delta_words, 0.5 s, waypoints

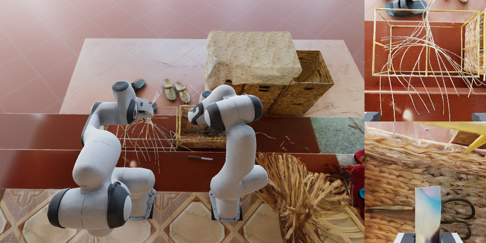R 142 1219 666, 1 100 -1, 99 -1 16, 21. L -252 938 513, 2 100 1, 100 -2 0, 78. Camera 1385, -1 88 47, 100 1 0

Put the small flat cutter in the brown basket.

R left 5 down 80 away 10 tipleft 1 close 10
